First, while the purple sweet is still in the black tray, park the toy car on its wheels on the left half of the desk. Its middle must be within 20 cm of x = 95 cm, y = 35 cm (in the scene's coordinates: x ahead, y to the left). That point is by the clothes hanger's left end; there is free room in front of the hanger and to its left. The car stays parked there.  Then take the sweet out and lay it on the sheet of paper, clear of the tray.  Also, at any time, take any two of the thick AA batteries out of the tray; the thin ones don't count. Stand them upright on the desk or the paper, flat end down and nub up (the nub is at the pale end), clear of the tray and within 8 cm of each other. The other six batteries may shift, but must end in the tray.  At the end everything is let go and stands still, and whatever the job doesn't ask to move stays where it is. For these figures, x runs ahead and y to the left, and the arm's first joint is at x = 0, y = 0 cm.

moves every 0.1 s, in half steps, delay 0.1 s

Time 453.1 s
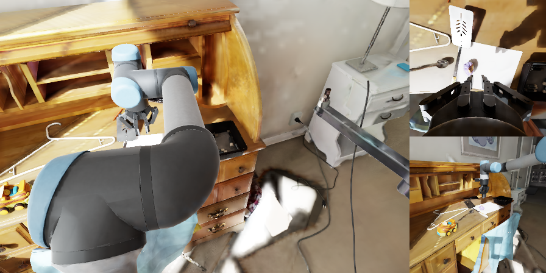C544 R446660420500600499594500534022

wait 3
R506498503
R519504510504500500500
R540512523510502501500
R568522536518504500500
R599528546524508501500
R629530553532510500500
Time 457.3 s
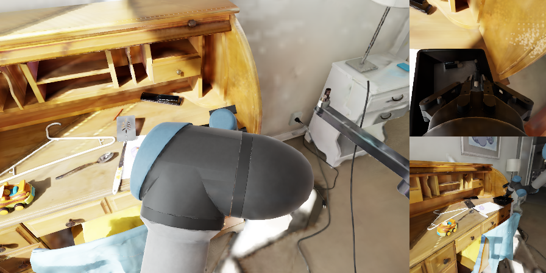C544 R527679433518579558597474506022

R499514506
R498504500
R496496496
R497492494
R497492494
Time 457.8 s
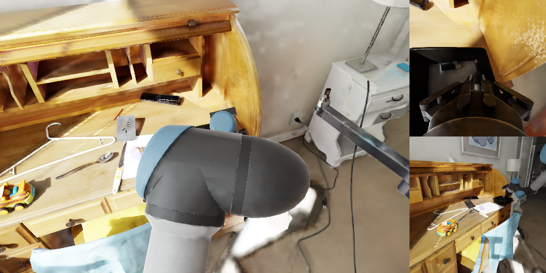C544 R528683435517580558597475506022

R498492496
R498490498
R500492498
R500494500
hold
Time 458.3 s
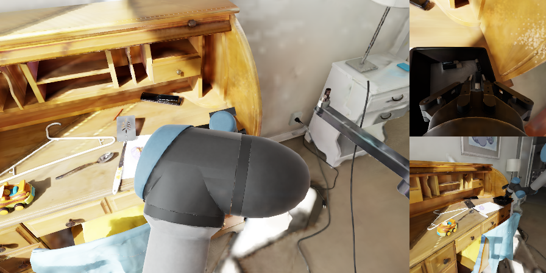C544 R527682434517580558597475506022

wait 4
R502502502
R502504502
R502508500
R502510500
R502512498
R502514498
R504514498
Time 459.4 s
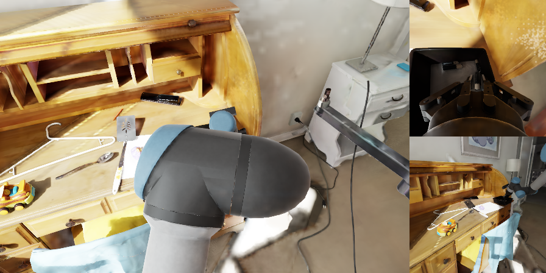C544 R527682434518579558597474506022

R504514498
R504514498
R504514498
R506514499
R506514499
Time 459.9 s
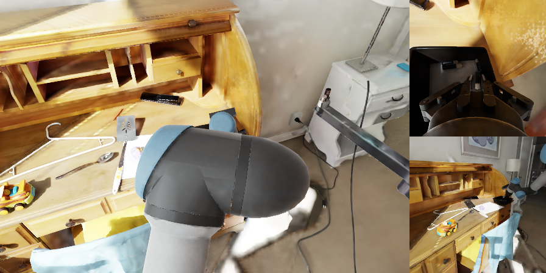C544 R527683434518579558596474506022

R506514499
R506516499
R506516499
R506516499
R506514499
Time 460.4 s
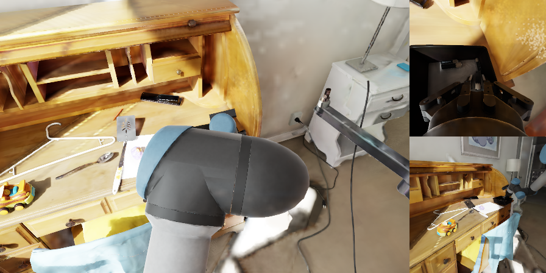C544 R527684435518579558596474506022

R506516499
R500500500
hold
hold
hold
R500500498
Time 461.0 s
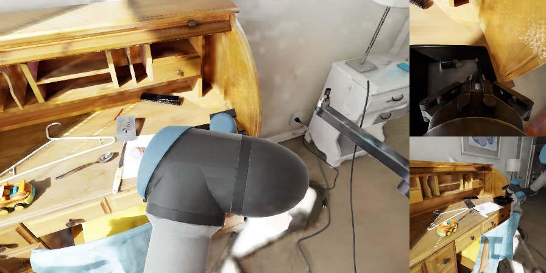C544 R528684435518579559596474506022

R500498498
hold
hold
hold
hold
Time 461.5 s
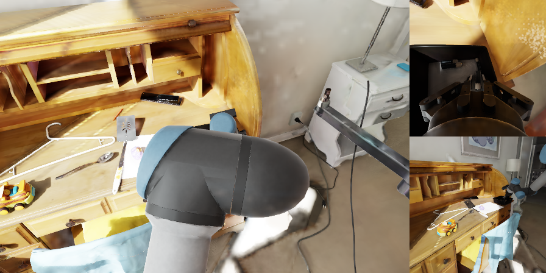C544 R527684435517580558597475506022

hold
R492498499501500510500
R486498496502500520500
R484500496501500530500
R486502496500500538500
R492504499498500532500
R496506500499500524500
R500504500498500514478
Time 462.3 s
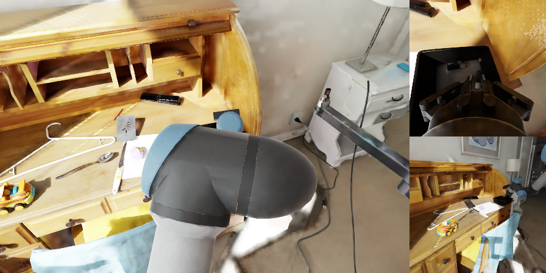C544 R525684434506581558599488506022

R502502500499500506478
R502502500500500504478
hold
R504500500500500500486
R504500500500500500486
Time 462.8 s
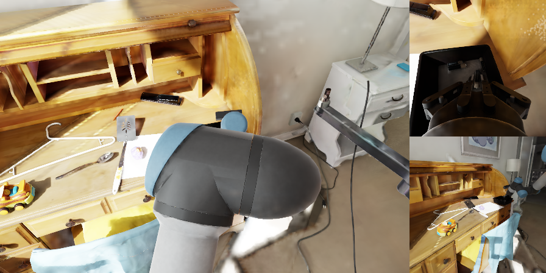C544 R525685434502582558600493506014

R502500500500500500486
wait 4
R490470501
R482440502
R464412502
R445394502
